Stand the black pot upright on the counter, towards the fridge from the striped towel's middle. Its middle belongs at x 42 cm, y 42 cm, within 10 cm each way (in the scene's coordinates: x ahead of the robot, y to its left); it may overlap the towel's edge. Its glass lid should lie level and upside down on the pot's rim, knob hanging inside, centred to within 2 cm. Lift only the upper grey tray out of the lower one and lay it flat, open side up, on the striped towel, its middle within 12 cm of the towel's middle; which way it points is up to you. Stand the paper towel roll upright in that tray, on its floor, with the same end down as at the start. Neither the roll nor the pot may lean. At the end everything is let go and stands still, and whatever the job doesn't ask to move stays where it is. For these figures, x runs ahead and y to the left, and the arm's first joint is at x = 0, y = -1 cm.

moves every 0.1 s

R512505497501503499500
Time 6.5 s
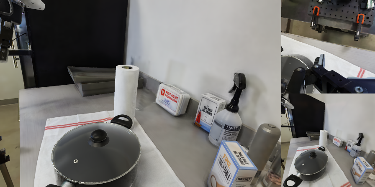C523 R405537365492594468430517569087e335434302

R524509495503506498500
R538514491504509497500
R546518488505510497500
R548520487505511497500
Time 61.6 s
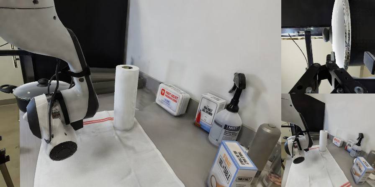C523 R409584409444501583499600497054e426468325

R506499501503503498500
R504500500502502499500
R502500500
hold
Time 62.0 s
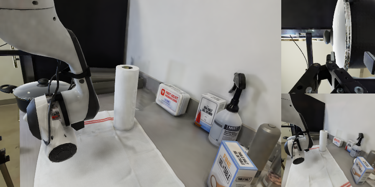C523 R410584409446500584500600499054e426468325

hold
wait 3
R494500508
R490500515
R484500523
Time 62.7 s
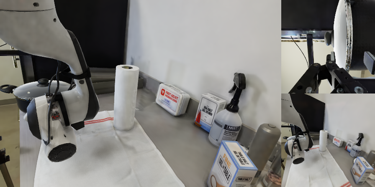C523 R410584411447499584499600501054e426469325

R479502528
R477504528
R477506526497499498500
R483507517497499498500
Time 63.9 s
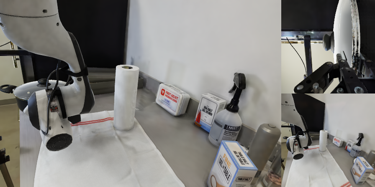C523 R403584420446499584499600500022e426470330

R498499501499500499477
R499500500499500499478
R499500499499500499478
hold
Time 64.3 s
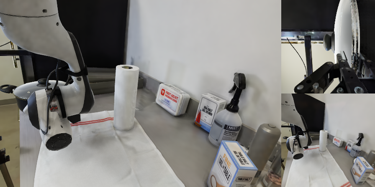C523 R403584421446499584499600501021e426470330

hold
hold
hold
R498488501
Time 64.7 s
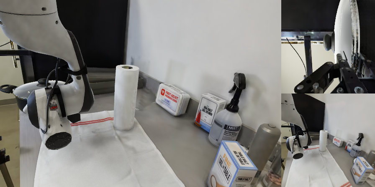C523 R403584421446500584500600500021e425468330

R497474502
R494452507499499499490
R492433510498499499490
R491420511493499498482
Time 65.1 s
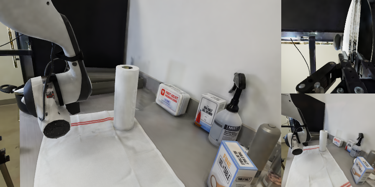C523 R402575423447502585503600499016e418459330

R491413509490499496484
R492427505492499498484
R493425502489498496483
R495424500486498494490
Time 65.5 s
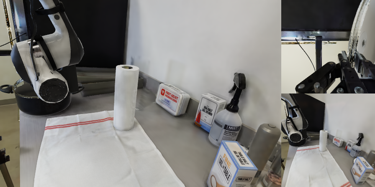C523 R400558426446516582511599488017e396442330

R498424500483497492490
R497422501481496490490
R495430499480493489490
R494439497479490488490
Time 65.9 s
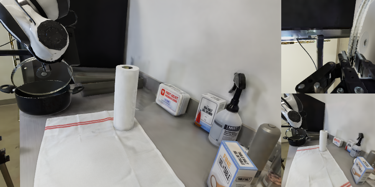C523 R400542426446538575525592471017e369431327

R495450496480488489490
R498457497482487489490
R501463500483485490490
R503467501484484491490
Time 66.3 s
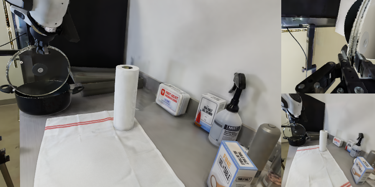C523 R399534423446561558546579460017e353430324

R503471503485484491490
R502473503486484491490
R501476503486483491490
R500477502486483490490
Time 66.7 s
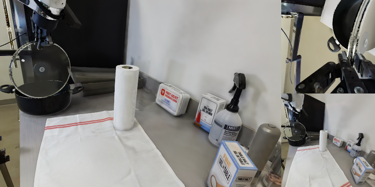C523 R399531423449576539565564459017e351430325

R501479501487483489490
R501480501488483489490
R502482500489483489490
R503482500489483488490
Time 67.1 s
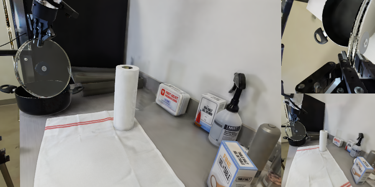C523 R399529423457588522582548468017e350431326

R504483499490483487490
R505482499490483487490
R505482499492483486490
R506482499493482486490
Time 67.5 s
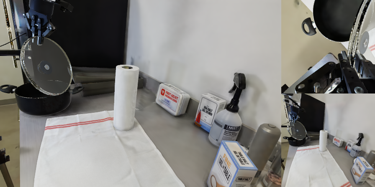C523 R398528424469595509593532481017e348431326

R507481498495481485490
R509481498496480485490e484503502
R510481498498479484490
R511481499498479484490
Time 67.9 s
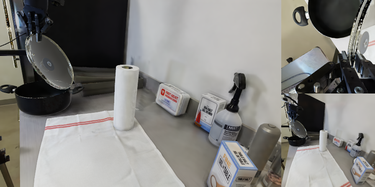C523 R397526424483599501599517501017e344431326

R513482498499481485490
R514484497500483486490
R514487496500489490490
R513489496499494494490
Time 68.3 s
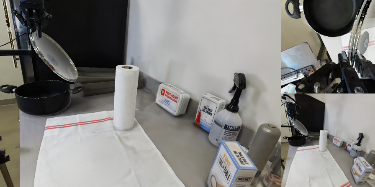C523 R398524424495600501598505518017e338432324

R512491496498498497490
R512492497
R512492497
R512492498
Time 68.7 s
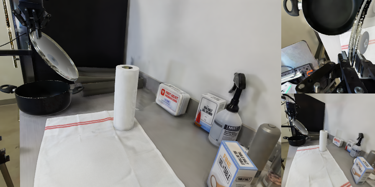C523 R398524424496600500598504519017e337433324

R511492499
R509492499
R505493500
R501496500
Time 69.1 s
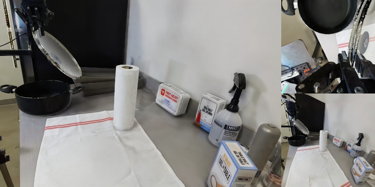C523 R401522423498600500598502519017e337433324

R498499500
R497501500
R498502500
R498502501
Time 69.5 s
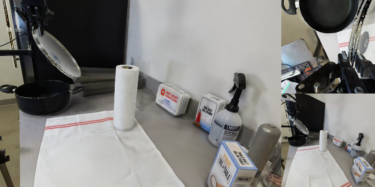C523 R401521423497600499598504519017e338432325

hold
hold
hold
hold
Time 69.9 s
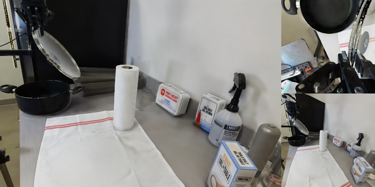C523 R400522423496600499598504519017e338432325

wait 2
R501500499501477500490
R501500499502454500490
R500500500503436500490
R498500501504428501490
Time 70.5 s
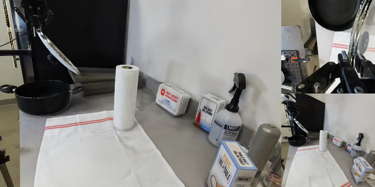C523 R401521423497600498581503558017e340432324

R498501501504424502490
R498503502504422502490
R498505502504422502490
R498505502504421502490
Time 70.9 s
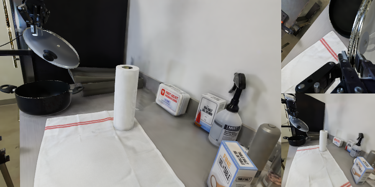C523 R401520423497600498516503599017e343431321

R498506503507440500490
R498507504511460498490
R497510504517474500490
R495512503522481503490
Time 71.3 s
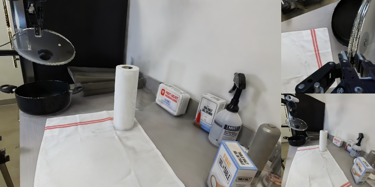C523 R402522425496600505472494596017e345431319

R493514500525485506490
R494514498526488507490
R494517497527490508490
R493521497527491509490
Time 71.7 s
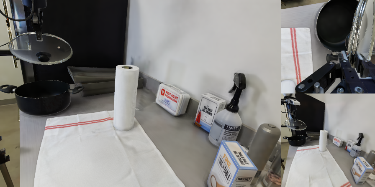C523 R401525426485595527461469587016e344431314

R493528496526492510490
R494534495526493510484
R494536500526495511483
R495540501525496512483
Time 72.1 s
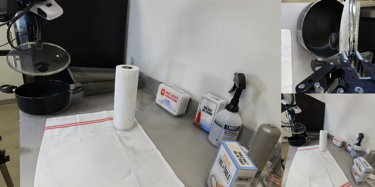C523 R400533425471583548458444572016e349430312

R496545501524497513490
R497549501524498513490
R497552501523499514490
R495554501522499515490
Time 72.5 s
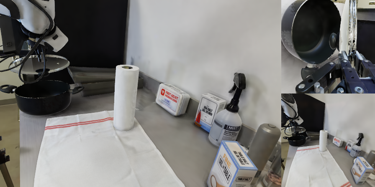C523 R400546426459565564464424554016e360430319

R495541501517500512490
R495541502516501512490
R496540504517501513490
R496533504516501512490
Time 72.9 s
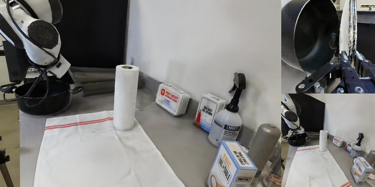C523 R399558426452549572471413540016e374433330

R499538502514502512490
R500538501513502511490
R498536501512502510490
R497532501510502509490
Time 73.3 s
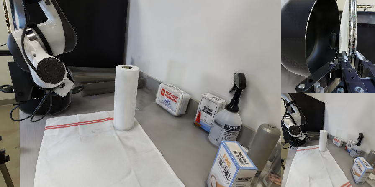C523 R399568426448537577478407529016e388439340

R496523501507502508490
R495518501505503507490
R494513500504503506490
R493510499503503505490
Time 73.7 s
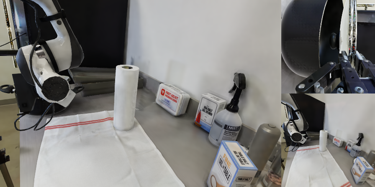C523 R400575427447532579480405526016e395445345

R492508497503502505490
R492508497503502505490
R492508496503502505490
R492508496502503505490
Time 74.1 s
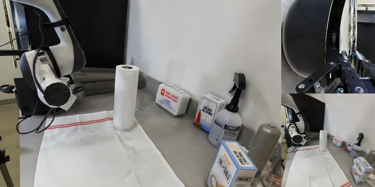C523 R401578427447531579481405524016e398448347

R491506496502503505490e504506508
R491503496502503505490
R490501496501502504490
R489500496501502504490
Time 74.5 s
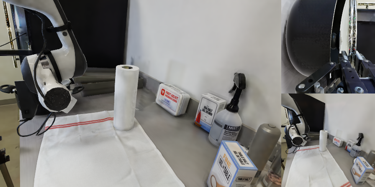C523 R401579427447529580482404523016e400449348

R488499497500502504490
R487498497500502504490
R488499496500501503490
R490499495
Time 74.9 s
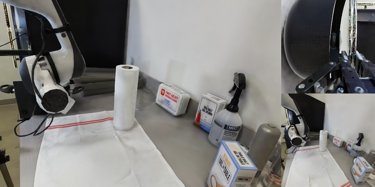C523 R399579427447528580484404523016e399450349

R495499496
R499498497
R501498499
R501497500
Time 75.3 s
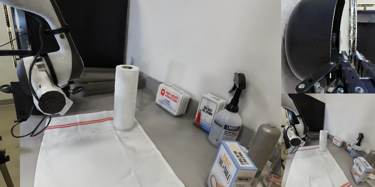C523 R398580426447527581485404523016e399450349

R501497500
R500497500
R500497500
R500498500
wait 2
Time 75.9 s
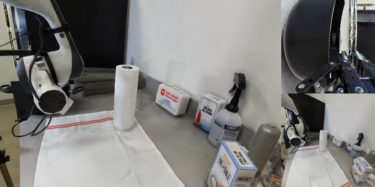C523 R399579426448527581485404523016e399449349

hold
hold
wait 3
R500500500500500500514
R500500500500500500510
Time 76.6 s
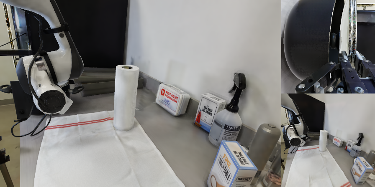C523 R398579426448527581485404523019e399449349

R500500500500500500510
R501502499
R500504499
R500505498
R500505499
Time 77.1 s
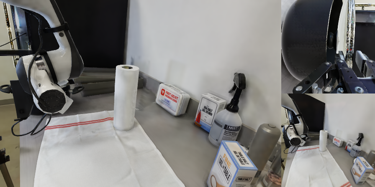C523 R398578426447526581485404522027e399449349

R501504499
R501504499
R502504500
R502504500
R501507501492500495500
R500509502485500491500
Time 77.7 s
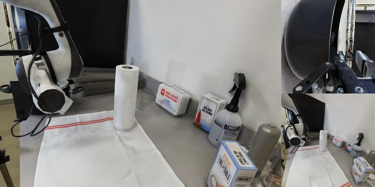C523 R399580426448530580483405525027e398448348

R499506503480500488500
R497499504478500487500
R496499503476500485500
R496499502475501485500
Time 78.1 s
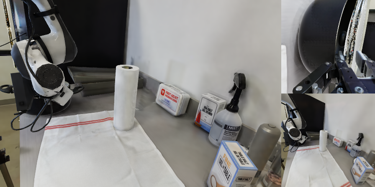C523 R399582426454552572471415544026e389443347

R496497500482501489500
R496495498489500494500
R497493496495500498507
R499492493497500500507
